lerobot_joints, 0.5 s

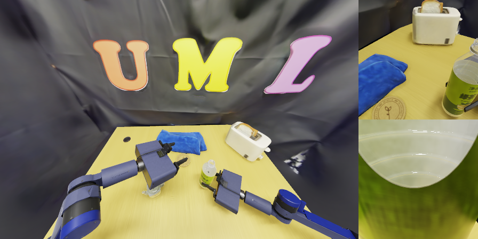R joints -20 41 27 -111 -25 -3 67, 570 -140 93, 51 84 -17, 86 -51 0, 64. L joints 18 98 -48 -113 -19 67 0, 596 6 285, 54 -77 -34, -82 -58 0, 82. Base. Camera 359 -1 651, 78 0 -63, 0 -100 0
{"right_j1.pos": -20.5, "right_j2.pos": 40.9, "right_j3.pos": 26.9, "right_j4.pos": -110.7, "right_j5.pos": -24.6, "right_j6.pos": -3.2, "right_j7.pos": 67.1, "right_grip.pos": 77, "left_j1.pos": 17.5, "left_j2.pos": 97.8, "left_j3.pos": -48.2, "left_j4.pos": -113.2, "left_j5.pos": -18.5, "left_j6.pos": 67.1, "left_j7.pos": 0.4, "left_grip.pos": 100, "forward.pos": 0.0, "left.pos": 0.0, "turn_left.pos": 0.0}

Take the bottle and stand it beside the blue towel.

{"right_j1.pos": 1.9, "right_j2.pos": 50.1, "right_j3.pos": 11.3, "right_j4.pos": -106.7, "right_j5.pos": -17.4, "right_j6.pos": 7.0, "right_j7.pos": 71.4, "right_grip.pos": 61, "left_j1.pos": 17.5, "left_j2.pos": 97.8, "left_j3.pos": -48.2, "left_j4.pos": -113.2, "left_j5.pos": -18.5, "left_j6.pos": 67.1, "left_j7.pos": 0.4, "left_grip.pos": 100, "forward.pos": 0.0, "left.pos": 0.0, "turn_left.pos": 0.0}
